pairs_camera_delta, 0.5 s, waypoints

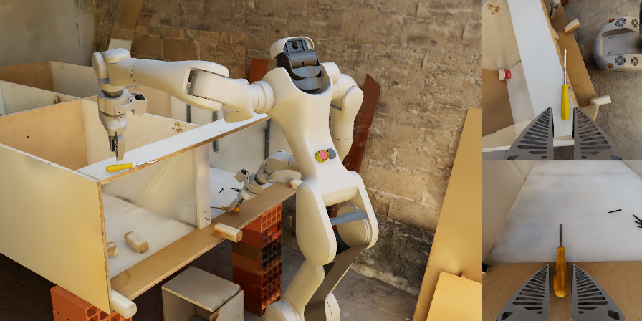R -40 224 2342, -51 58 63, 61 -28 74, 41. L -387 -26 1543, -14 69 71, 51 66 -55, 37. Base. Camera 1057, 0 -94 -34

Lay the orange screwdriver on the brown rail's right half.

R: position x=-4 y=-5 z=+0 rotation rx=+0.4 ry=-0.2 rz=+0.2 grip=-41 | L: position x=+0 y=+0 z=+0 rotation rx=+0.0 ry=+0.0 rz=+0.1 grip=+1 | base forward=+0 left=+0 turn_left=+0.0
